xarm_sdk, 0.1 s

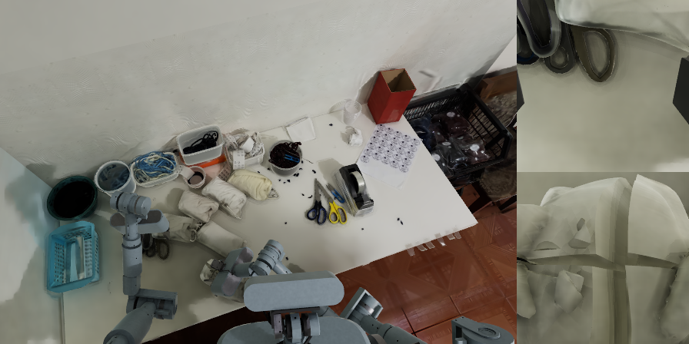R 326 204 76, 18 53 -83, 85 -50 -13, 65. L 456 404 133, 0 -3 -100, 0 -100 3, 88. Camera 61 53 1254, 48 -2 -88, -8 -100 -2
right.set_servo_cartesian([325.5, 204.1, 75.7, -170.9, -32.8, 54.7])
right.set_gripper_position(630)
left.set_servo_cartesian([456.0, 404.0, 133.0, 178.5, -0.1, -0.2])
left.set_gripper_position(849)

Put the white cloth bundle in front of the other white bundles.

right.set_servo_cartesian([332.0, 213.9, 58.3, -171.2, -33.6, 54.9])
right.set_gripper_position(237)
left.set_servo_cartesian([453.9, 404.0, 132.1, 178.5, -0.1, -0.2])
left.set_gripper_position(838)
